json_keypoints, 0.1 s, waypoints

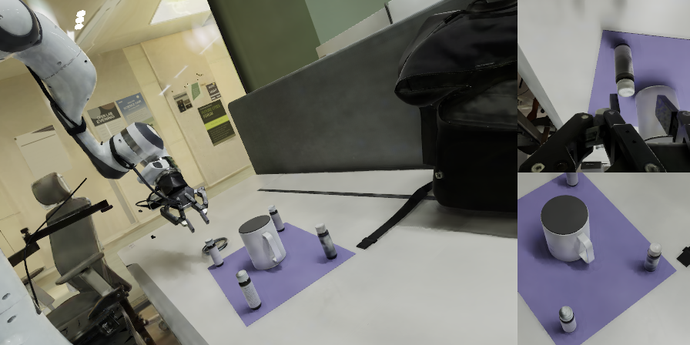R 420 154 120, -4 -60 -80, 100 -6 0, 42. Camera 174 -697 364, 48 85 -20, 76 -52 -38
{"arm": {"points": [424.8, 226.1, 216.2, 389.3, 156.3, 120.1, 450.8, 152.5, 120.0]}}

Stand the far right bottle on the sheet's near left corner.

{"arm": {"points": [421.1, 229.7, 242.3, 386.0, 159.9, 146.1, 447.4, 156.1, 146.1]}}
